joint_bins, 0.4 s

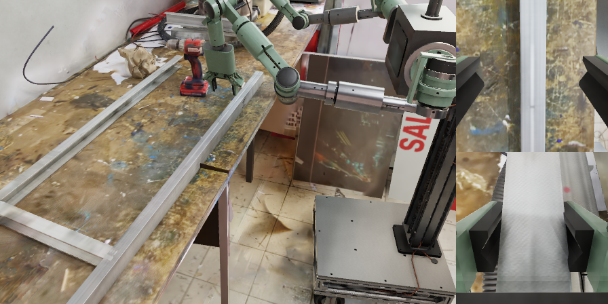R joints 160 -63 -63 -52 2 84 -13, 925 -590 142, 69 -11 -72, -15 -99 1, 35. L joints -3 83 -52 -40 -73 108 56, 710 160 149, -6 -30 -95, -98 22 -1, 67. Torso joints 673. Base. Head -20 33. Camera 503 1442 827, 12 -80 -59, -99 -15 0

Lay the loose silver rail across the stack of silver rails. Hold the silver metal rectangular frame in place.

128 131 130 132 131 125 124 0 128 128 128 128 128 128 128 231 128 128 128 128 128 128
